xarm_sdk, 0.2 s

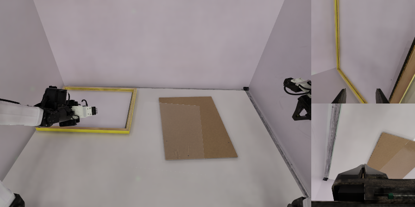R 267 -449 268, 30 12 -94, -35 94 1, 0. L 435 351 110, 77 -2 -64, -64 -10 -77, 40. Camera -168 3 688, 76 0 -65, 1 -100 1
right.set_servo_cartesian([267.2, -448.9, 267.8, 179.6, 19.1, -159.6])
right.set_gripper_position(0)
left.set_servo_cartesian([435.1, 350.8, 109.8, -129.8, -5.0, -87.1])
left.set_gripper_position(374)

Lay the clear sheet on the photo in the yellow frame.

right.set_servo_cartesian([267.2, -448.9, 267.8, 179.5, 19.1, -159.5])
left.set_servo_cartesian([407.5, 336.7, 101.8, -136.1, -16.4, -79.4])
left.set_gripper_position(387)
